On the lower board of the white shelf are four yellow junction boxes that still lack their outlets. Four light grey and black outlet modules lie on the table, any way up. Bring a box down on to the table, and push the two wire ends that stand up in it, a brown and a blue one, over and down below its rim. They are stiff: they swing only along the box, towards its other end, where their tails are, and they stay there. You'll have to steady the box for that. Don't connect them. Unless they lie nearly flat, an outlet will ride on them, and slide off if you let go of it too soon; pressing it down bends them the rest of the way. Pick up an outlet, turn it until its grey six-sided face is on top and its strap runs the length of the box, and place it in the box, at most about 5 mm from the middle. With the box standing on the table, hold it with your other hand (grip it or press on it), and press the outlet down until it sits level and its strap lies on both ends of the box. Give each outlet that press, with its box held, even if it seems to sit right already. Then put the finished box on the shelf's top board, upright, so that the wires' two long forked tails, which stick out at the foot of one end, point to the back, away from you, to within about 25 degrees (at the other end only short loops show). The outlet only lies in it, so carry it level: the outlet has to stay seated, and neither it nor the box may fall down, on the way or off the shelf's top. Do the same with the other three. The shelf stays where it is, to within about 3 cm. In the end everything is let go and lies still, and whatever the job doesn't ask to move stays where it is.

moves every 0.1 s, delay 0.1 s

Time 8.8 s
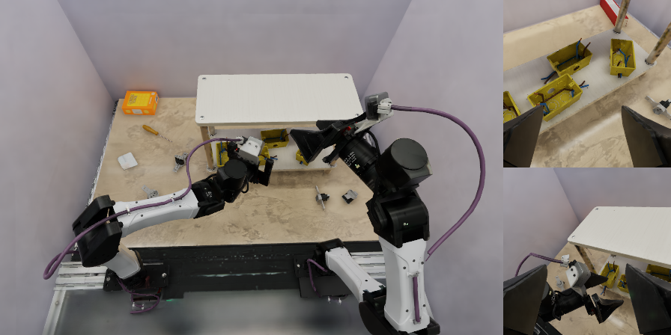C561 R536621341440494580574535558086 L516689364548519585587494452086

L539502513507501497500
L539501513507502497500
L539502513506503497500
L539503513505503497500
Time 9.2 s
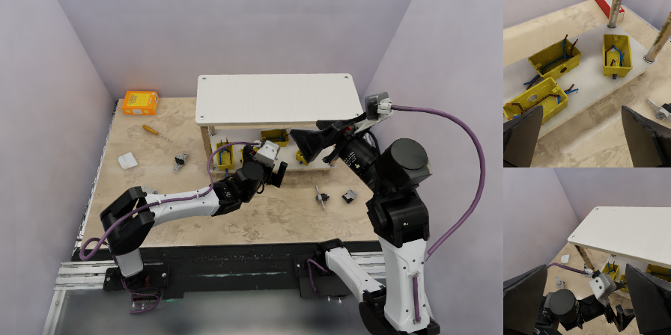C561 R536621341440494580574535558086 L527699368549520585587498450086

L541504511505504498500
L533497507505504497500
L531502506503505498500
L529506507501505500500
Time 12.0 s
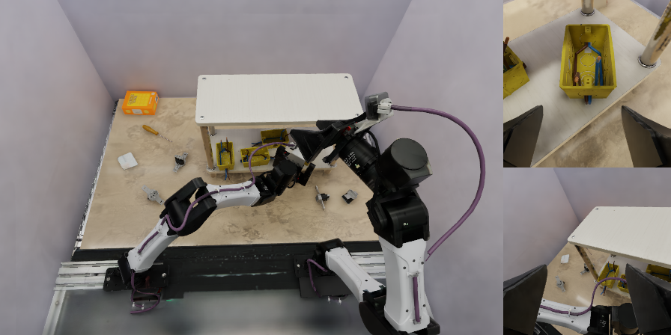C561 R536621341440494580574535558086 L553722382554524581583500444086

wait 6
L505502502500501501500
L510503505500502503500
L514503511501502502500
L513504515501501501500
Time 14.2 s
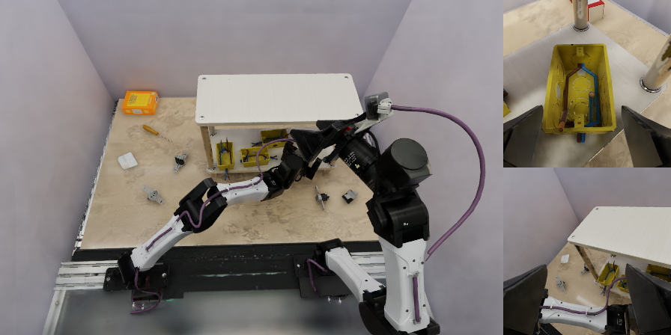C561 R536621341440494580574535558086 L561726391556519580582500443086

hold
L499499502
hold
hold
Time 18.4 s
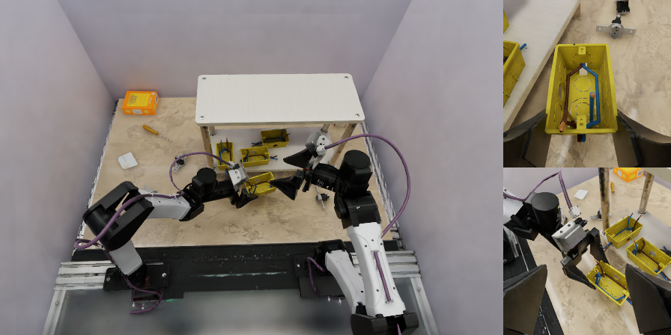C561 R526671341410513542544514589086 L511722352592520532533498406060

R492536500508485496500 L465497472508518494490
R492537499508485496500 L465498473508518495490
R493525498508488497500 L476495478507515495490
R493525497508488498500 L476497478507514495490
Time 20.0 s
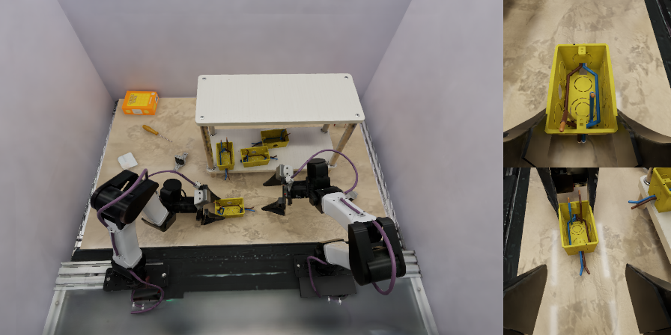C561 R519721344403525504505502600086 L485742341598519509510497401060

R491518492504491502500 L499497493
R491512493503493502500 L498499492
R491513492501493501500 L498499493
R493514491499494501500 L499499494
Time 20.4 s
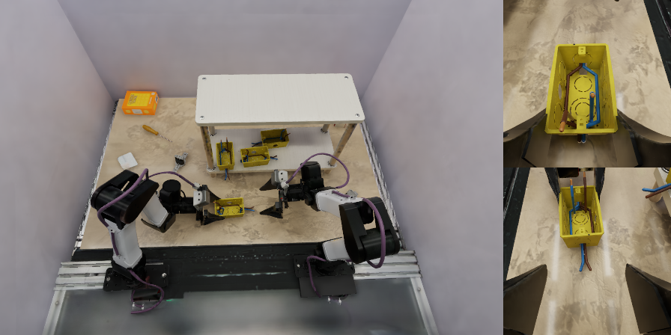C561 R517729343404527499499500600086 L485742340598519509510499400060

R494512492499495501500 L500498497
R495507493500496501500 L500498498
R494505493500497501500
R493505493500497502500
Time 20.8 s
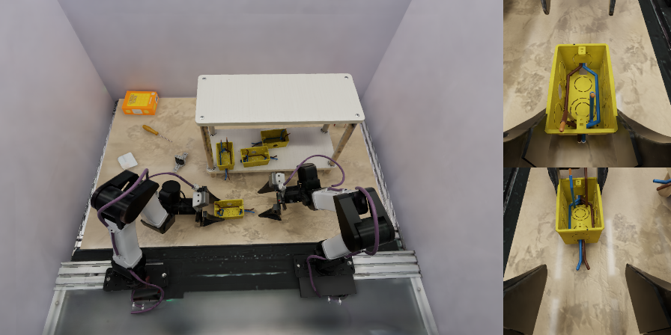C561 R516733343404527496496502600086 L485741339598518508508499400060

R492507493500497502500
R492508494498498502500
R493506495
R495502496
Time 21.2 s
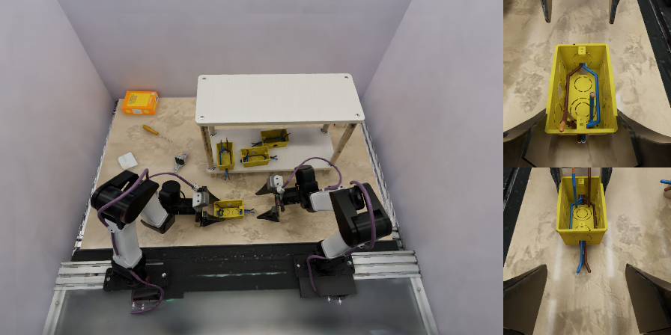C561 R515735342404526495495500600086 L485741339598518508508499400060

R496500496
R497499495
R498500494
R498501494497498500500
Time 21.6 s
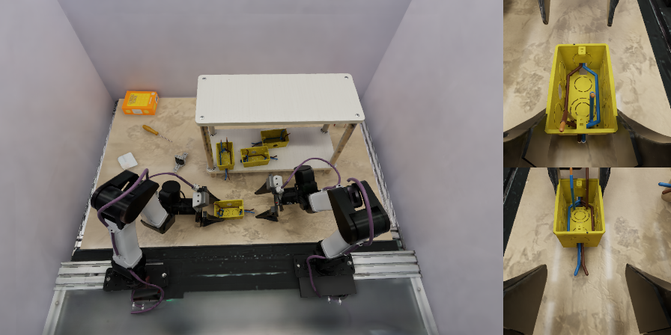C561 R514735342403525495495499600086 L485741339598518508508499400060

R499501494497498500500
R499501494497498500500
R499501494
R499501495
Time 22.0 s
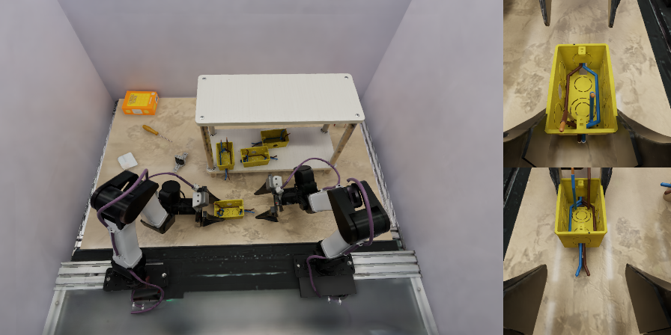C561 R514735342403525495494500600086 L485741339598518508508499400060

R500500497
R500500498
hold
hold
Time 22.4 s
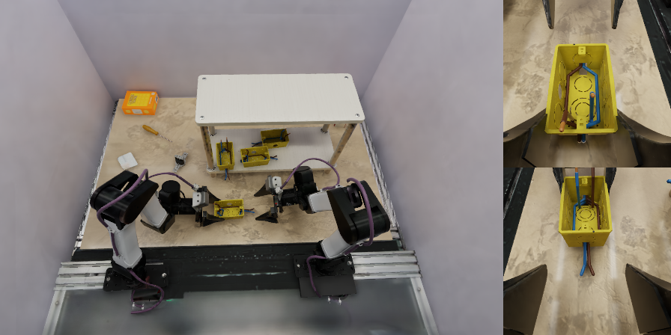C561 R514736341404526493494502600086 L485741339598518508508499400060

hold
hold
hold
hold
hold
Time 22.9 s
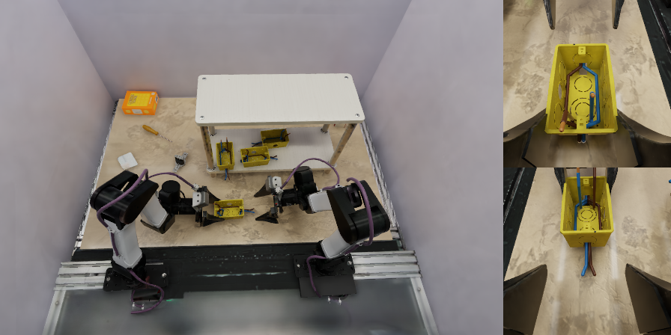C561 R514736340404525493493503600086 L485741339598518508508499400060

R500499502
R500499502
R493497506503501501500 L500501500499500500527
R485495510505502502500 L500501501499500500527
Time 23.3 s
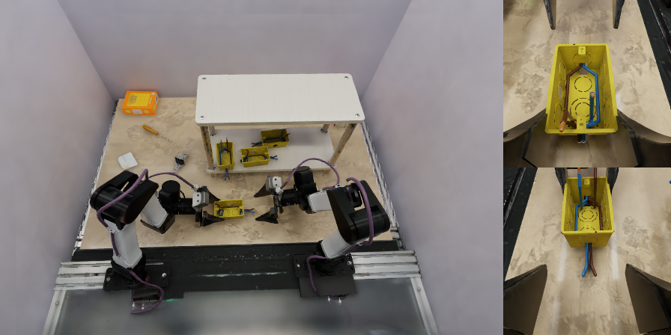C561 R514736340403525492493503600086 L485741339598518508508499400060

R479496509505501503500 L500501500500500500526
R477498507504501502500
R479500505503503502500 L493501495498502501500
R480501505502504501500 L485501491496503502500
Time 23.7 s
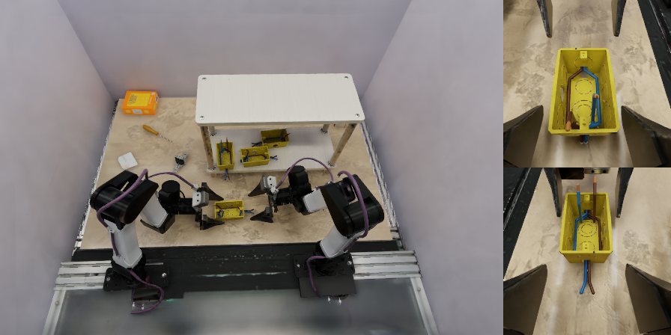C561 R508735340403522489489501599086 L485741339598518508508498400085

R480502504502504501500 L478498491496503501500
R480502504501504501500 L477496491498503501500
R486500505502505501500 L485500491498503500500
R488500507502505502500 L487501490498504501500
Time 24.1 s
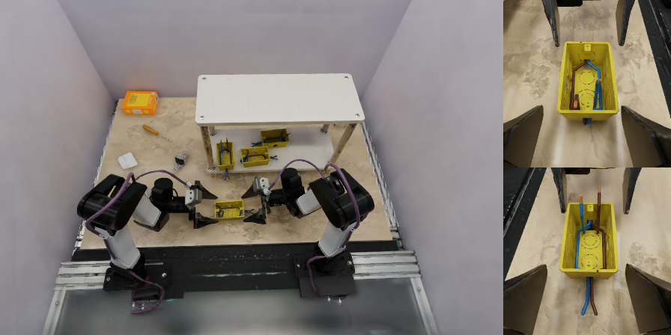C561 R502737339403521487487503599086 L479739340598518509510497401085

R489500508503506502500 L489501491499504500500
R489502507502505501500 L488499493
R491501506503505501500 L491499494
R493500507503505501500 L493501492
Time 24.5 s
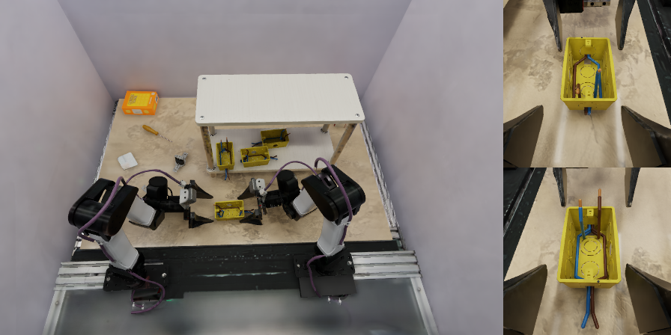C561 R499738339403520487488504599086 L475737340598518509510498401085

R494502507503505501500 L493501493499503500500
R494505506502504501500 L492500494500502500500
R494506505503504501500 L492498495
R494504505503504501500 L493499495
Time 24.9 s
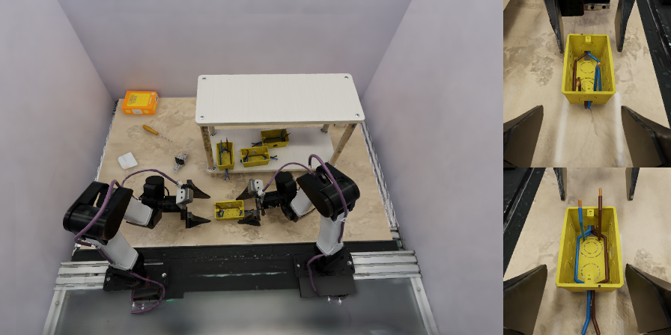C561 R498740338403519487488504599086 L473737340598518509510498401085

R495500507504504501500 L496501494
R496497507504504501500 L498502494
R498496508504504501500 L500502494
R498497508503504500500 L501501495
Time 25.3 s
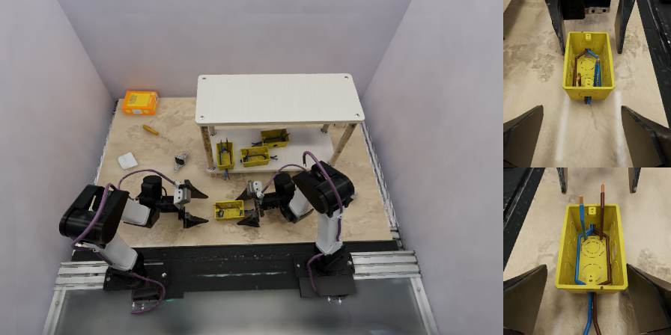C561 R497741338403519487487504599086 L471737339598518509510498401085

R498497507503504500500 L501500496
R498497507503504500500 L501500497
R498497507503504500500 L501500497
R498497505502503501500
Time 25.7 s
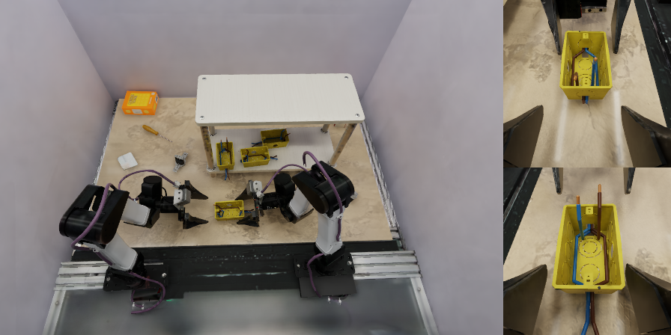C561 R497741339403519489489503599086 L471737339598518508509497400085

R499497503
R499497501
hold
R501501498
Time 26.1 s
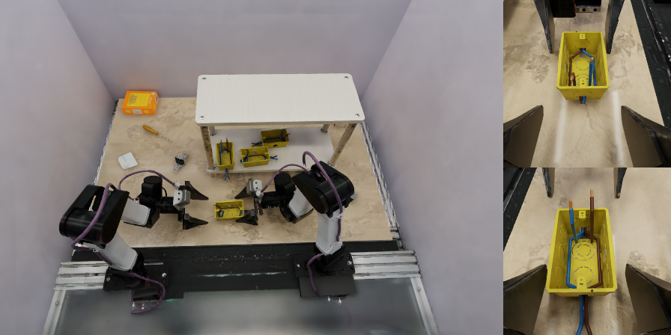C561 R496740340402519492492501600086 L471737338598518507508497400085

R501501498
R501502498
R501502498
R501502498
R501502498
R501501498
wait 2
R500501499500500500460 L497500498496494503460
R500501499500500500460 L494500496491489506460
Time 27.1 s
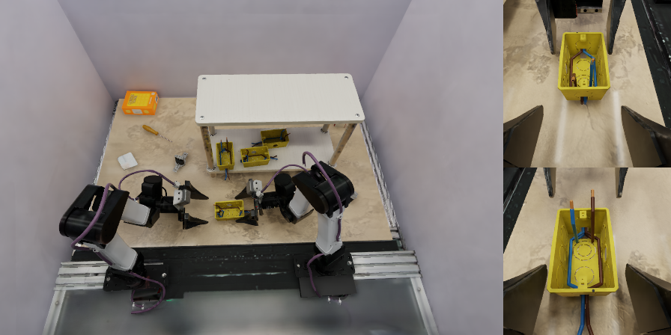C561 R496740340402519492492501600081 L471737338598518507508498400080

R500500499500500500460 L492497494488483509460
R500501500500500499460 L489496491486478510460
R500501500500500499460 L491498491485476511460
R500501500500500499460 L493502491484474511473
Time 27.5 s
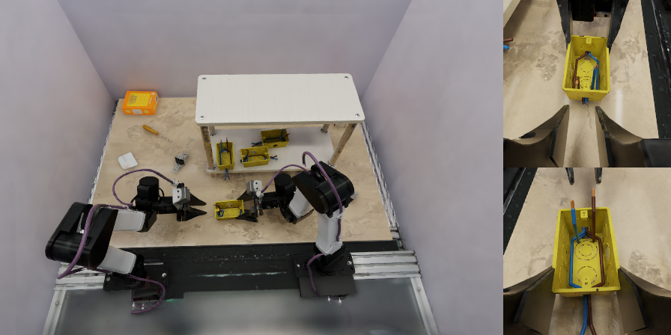C561 R496740340402518491492501600061 L470732338596522518519495402016

L494505495484473511500
L494507497484471510500
L493509500485469509500
L492510502487468509500
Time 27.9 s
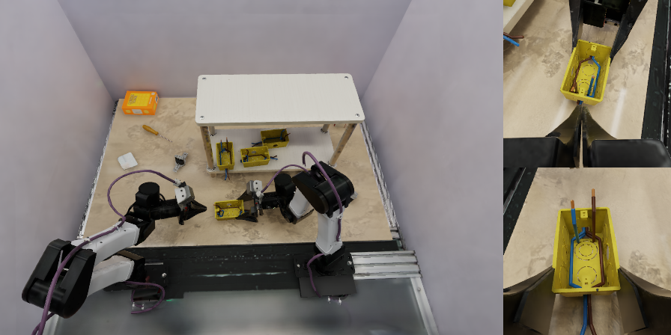C561 R496740340402519491492501600061 L472726336590529533537491408000

L490511504489467507500
L488511507491465506500
L487510510493464505500
L487509511495464504500
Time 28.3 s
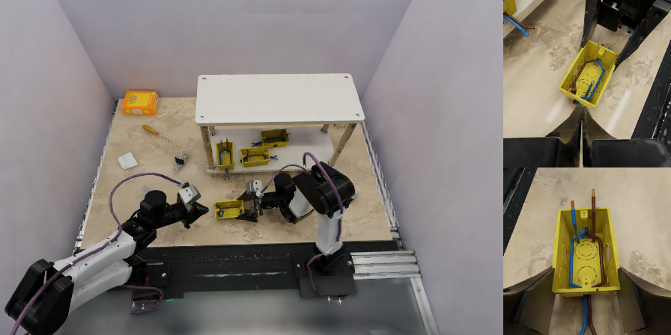C561 R496740340402519492492501600061 L473725335579536549556487418000

L485507513497463503500
L485503516500463502500
L484498518503463500500
L485494519505462499500
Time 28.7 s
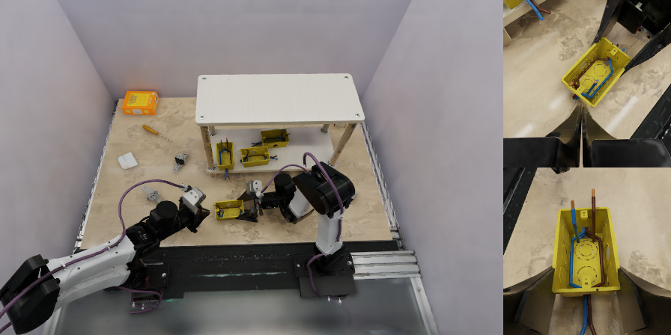C561 R496740340402519491492501600061 L474727334565541564574487434000

L485493520506462499500
L486489520507462498500
L486485521509462497500
L486484520511463496500
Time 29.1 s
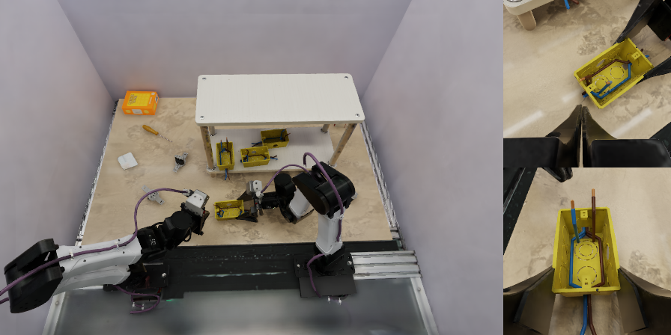C561 R496740340402519491492501600061 L473730335545544578588492454000

L486486517512464496500
L485488515513464497500
L486490514515465498500
L486492514516466499500
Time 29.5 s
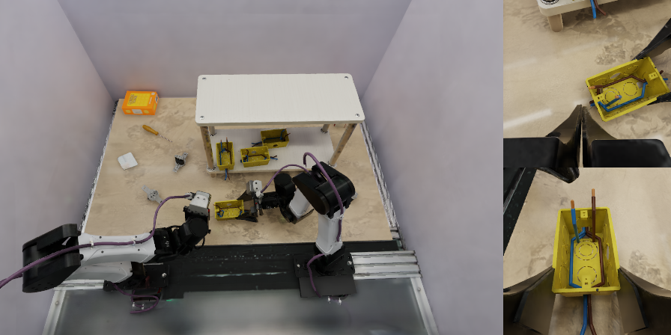C561 R496740340402519491491501600061 L473730337523539589597496477000

L484493512514473499500
L483493510512478500500
L484492509511482499500
L488495508511485501500
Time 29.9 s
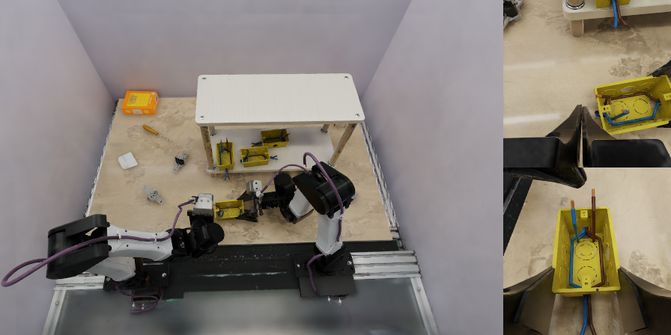C561 R496740340402519491491501600061 L472731339505533594600499495000

L489498506511486502500
L489499505510487503500
L491493505510489501500
L492490505509491500500
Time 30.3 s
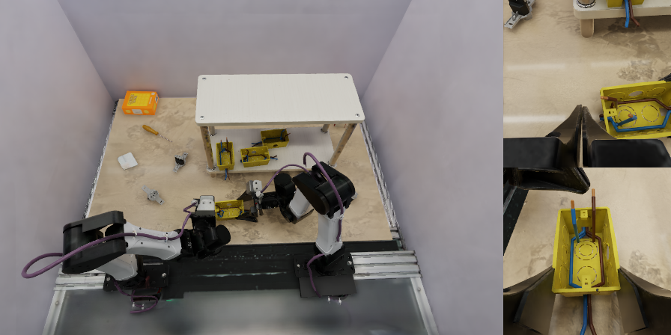C561 R496740340402519491491501600061 L471734340497530595600502503000

L490489504508492500500
L490490503508493500500
L491490503507494501500
L491491503507494501500
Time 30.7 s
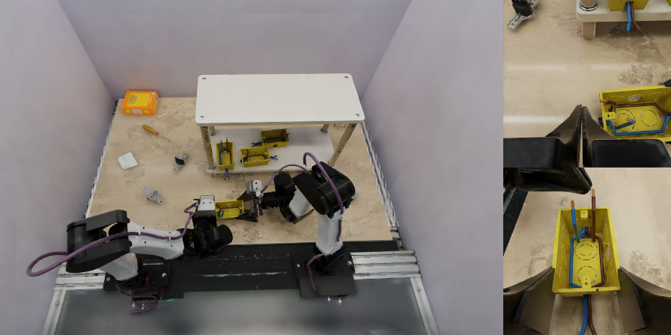C561 R496740340402519491491501600061 L471733340495529596600500505000

L491492502507494501500
L493493502506495501500
L494494502504497501500
L496496502502498501500
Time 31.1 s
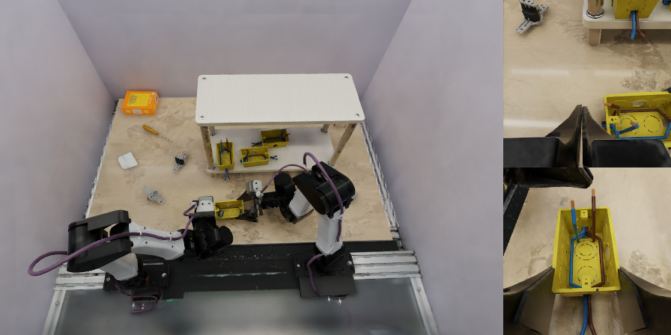C561 R496740340402519491491501600061 L470732340491524597600501509000

L498498501
hold
hold
hold
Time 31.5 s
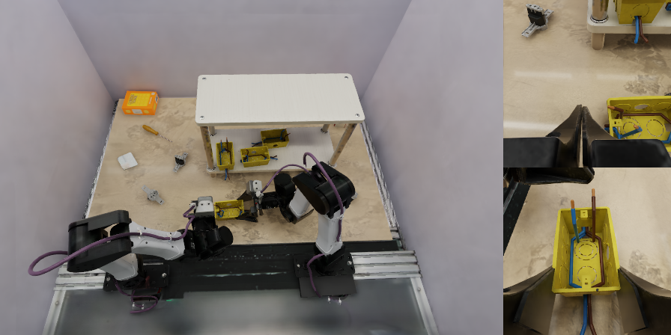C561 R496740340402519491491501600061 L469731341490522597599501510000

hold
L507500504
L513500508500499499500
L518501509500499500500
L518504508499499501500
L517504506
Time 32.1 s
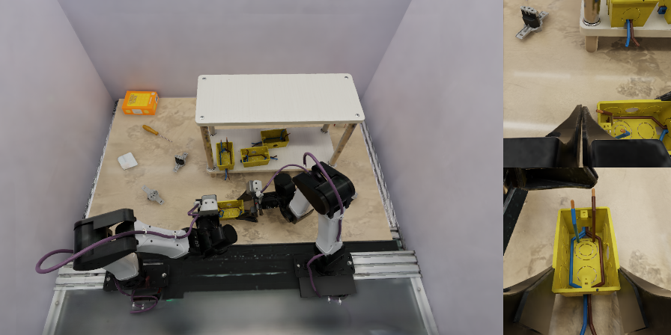C561 R496740340402519491491501600061 L473731342489522597599501511000

L517503505
L519506503
L520509502497500501500
L517513500494501501500
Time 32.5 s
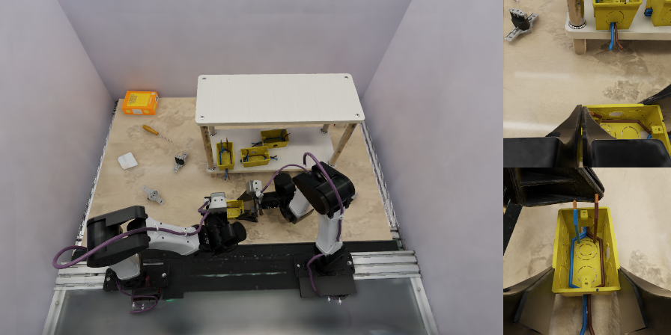C561 R496740340402519491491501600061 L479731344488522597599502511000

L513515499491501500500
L511520496485501498500
L512526494479502496500
L510527493474504493500
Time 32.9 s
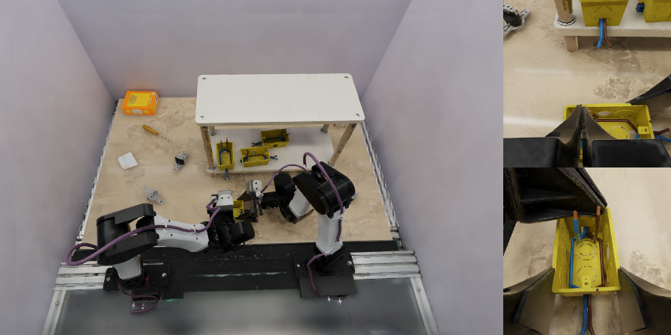C561 R496740340402519491491501600061 L483732344488527596599502512000

L505527492471504491500
L503525491469505489500
L505517491469505486500
L508511491470505484500
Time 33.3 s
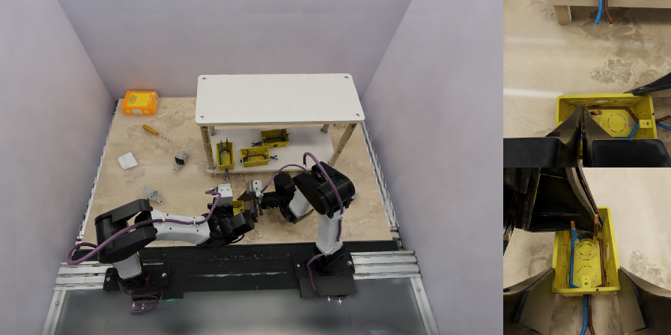C561 R496740340402519491491501600061 L483738344491548587599499511000

L510509490471505484500
L511510490472506485500
L512510490473506485500
L516509493478505484500
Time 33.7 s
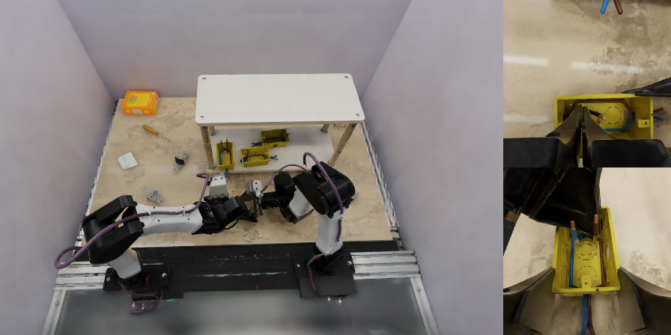C561 R496740340402519491491501600061 L483740344499568573599489511000

L520507495482505482500
L526507495487506483500
L530508495490505484500
L533511496492505486500
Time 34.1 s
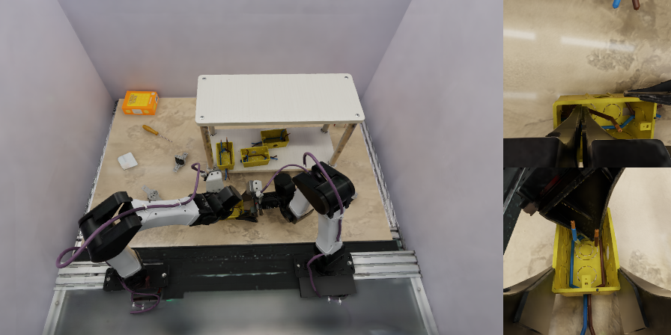C561 R496740340402519491491501600061 L484743344506578563597482514000

L535516497494505487500
L532516498495504489500
L528515498496503490500
L520511495495503493500
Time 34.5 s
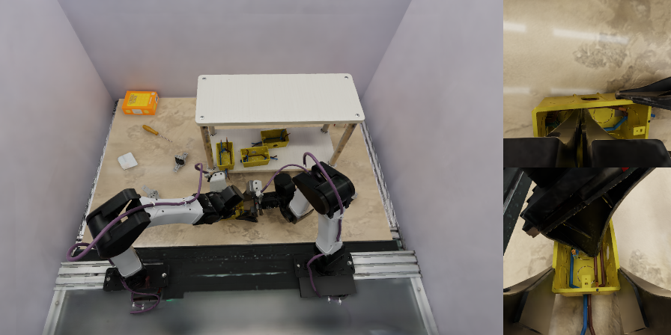C561 R496740340402519491492502600061 L488746344510580560597478513000

L516512493493503494500
L514506492491505492500
L511501491489505491500
L508489490485507488500
